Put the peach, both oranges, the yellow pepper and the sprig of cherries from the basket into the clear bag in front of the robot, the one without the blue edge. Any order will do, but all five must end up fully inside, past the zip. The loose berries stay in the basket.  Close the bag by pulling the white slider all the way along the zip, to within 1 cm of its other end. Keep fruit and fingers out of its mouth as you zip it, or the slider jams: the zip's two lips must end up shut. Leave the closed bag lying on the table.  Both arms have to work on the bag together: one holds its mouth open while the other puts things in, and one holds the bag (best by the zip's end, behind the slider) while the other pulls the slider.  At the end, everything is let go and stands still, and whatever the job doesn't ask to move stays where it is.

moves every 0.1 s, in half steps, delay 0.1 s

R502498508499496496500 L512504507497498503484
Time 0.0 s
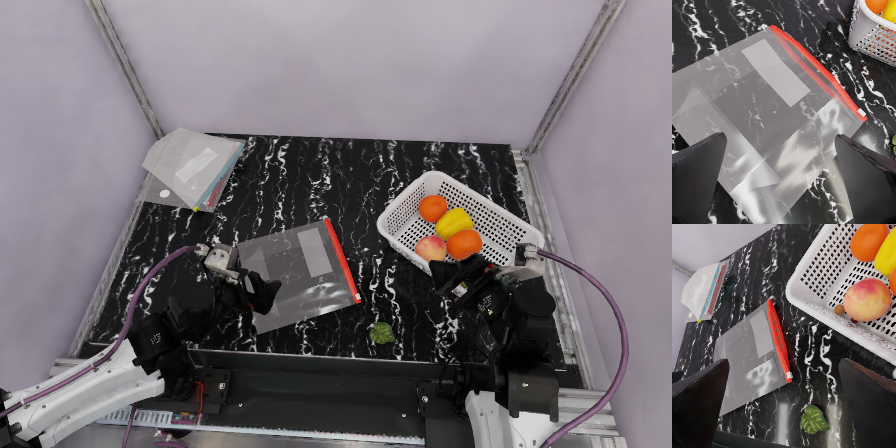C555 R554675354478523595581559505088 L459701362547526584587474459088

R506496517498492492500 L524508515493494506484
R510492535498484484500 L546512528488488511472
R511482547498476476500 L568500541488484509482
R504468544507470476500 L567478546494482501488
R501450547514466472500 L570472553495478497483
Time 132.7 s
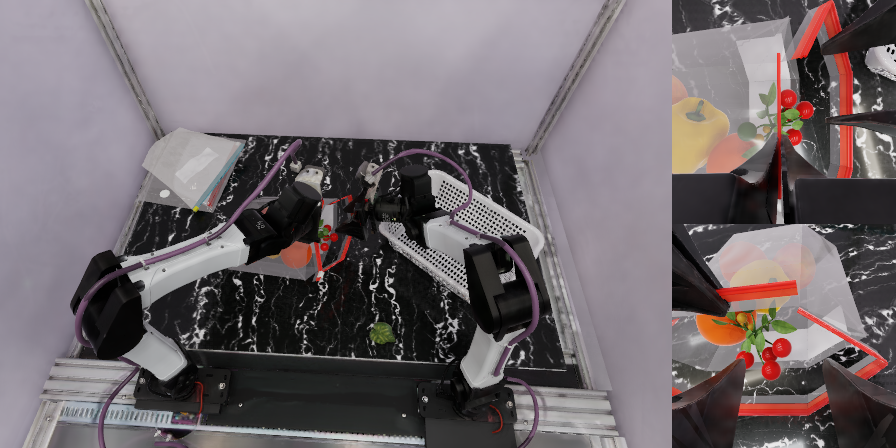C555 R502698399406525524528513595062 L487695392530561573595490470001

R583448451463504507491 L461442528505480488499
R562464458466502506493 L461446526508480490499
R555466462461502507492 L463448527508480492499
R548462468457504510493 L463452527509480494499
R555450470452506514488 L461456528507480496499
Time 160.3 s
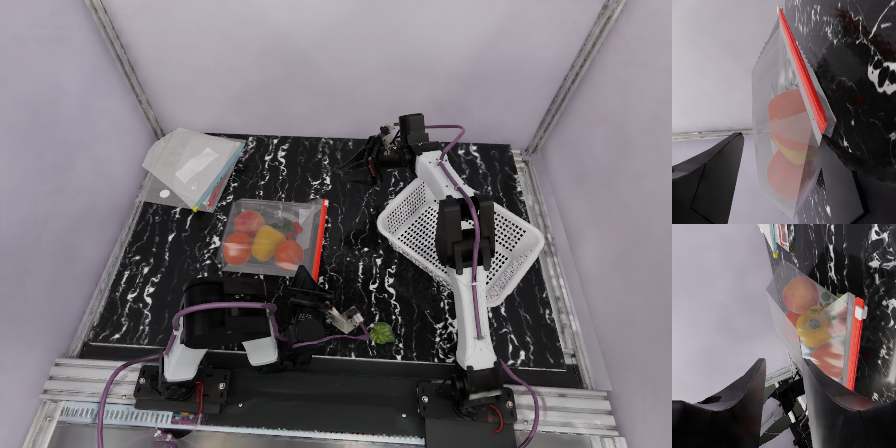C555 R502699434410538522535592483029 L480721372520512597503599487060

R482480478503488505500 L491492469
R488504486497494503500 L488490451
R495516495 L485488454
R502518501 L478478462
R505518505 L473474474500494498500
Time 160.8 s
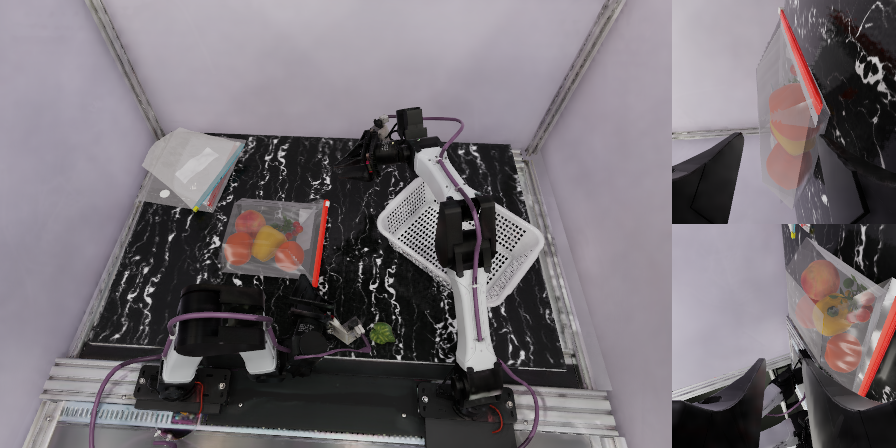C555 R500692430407534517532594490029 L481720365522511597505599487060

R505518505 L471474474
R503518503 L475476475
R503518503 L474482479
R503518503 L474492488501496506500
R503512505 L477492489501496506500
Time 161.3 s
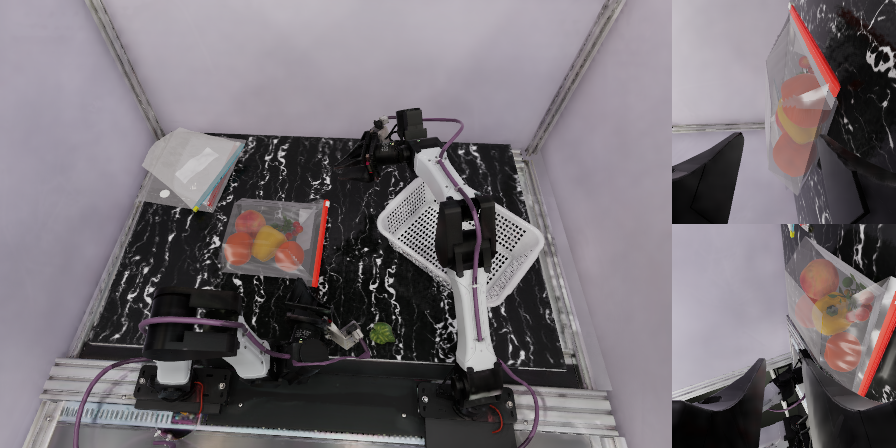C555 R500694430407534516532594488029 L480715361521511597507599487060

R504508507 L477488489
R501508506 L479484489
R501508506 L481478488
R499508504 L482484492
R501508504 L482492494
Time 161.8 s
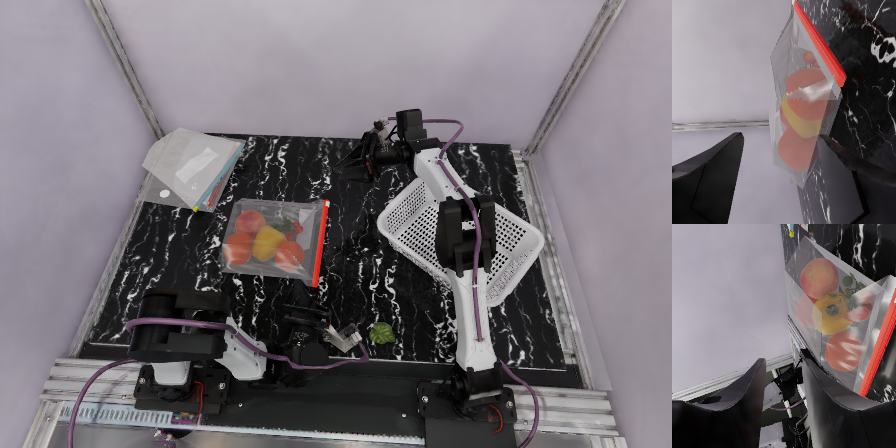C555 R500693430407534517532594488029 L479714359521511597506599487060

R501508504 L485496497
R501508504 L485494499
R500508502 L487494499
R500508502 L487494499
L489494498
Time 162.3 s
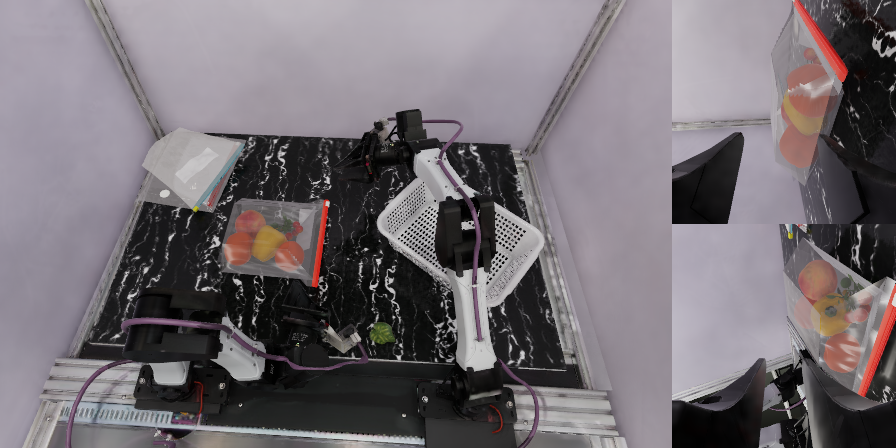C555 R500694430408534517533594488029 L478713359520512597505599487060

L489496498
L492500500
L496502499
hold
hold
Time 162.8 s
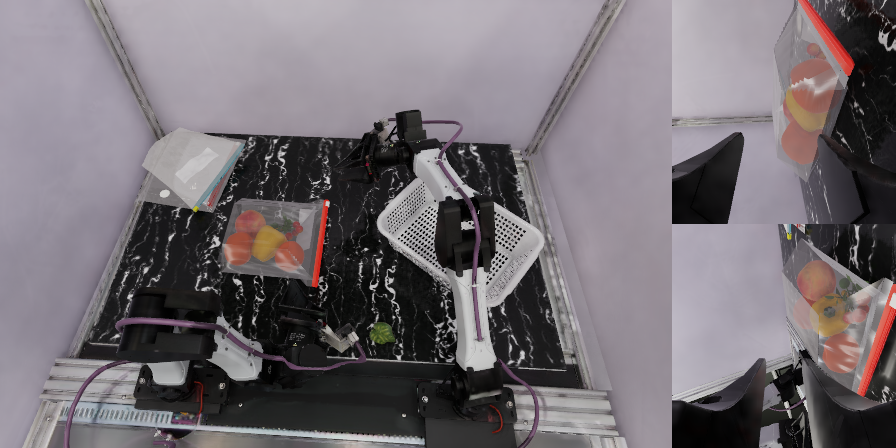C555 R500695431408534517533594487029 L477713358519511597505599488060

hold
hold
hold
hold
hold
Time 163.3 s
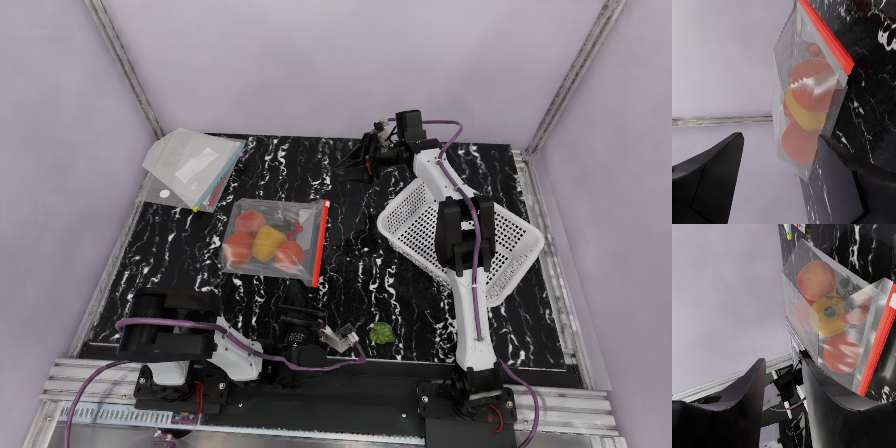C555 R500695431408534517533594487029 L477713358519511597505599488060

hold
hold
hold
hold
hold
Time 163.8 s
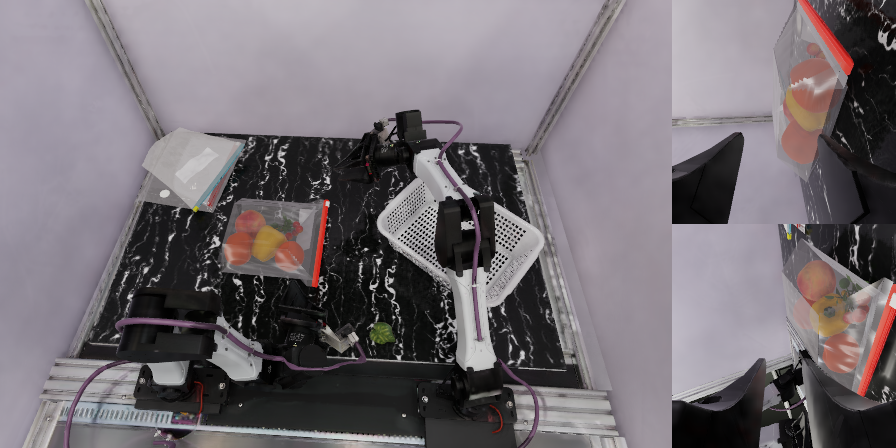C555 R500695431408534517533594487029 L477713358519511597505599488060

hold
hold
hold
hold
hold
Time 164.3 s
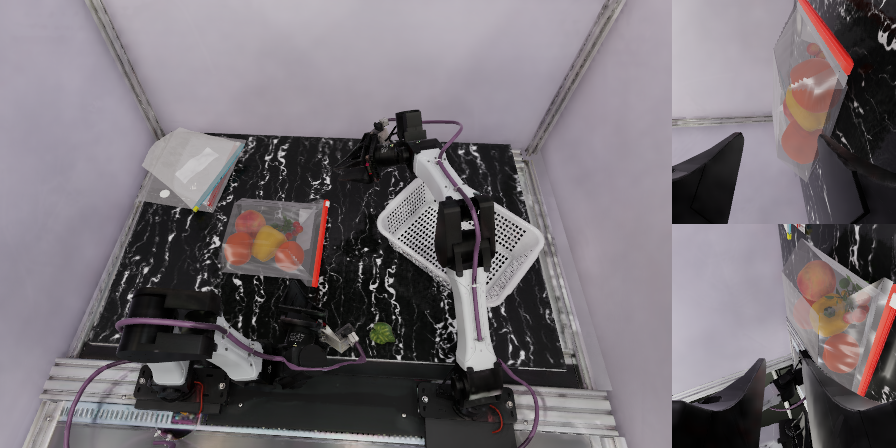C555 R500695431408534517533594487029 L477713358519511597505599488060

done
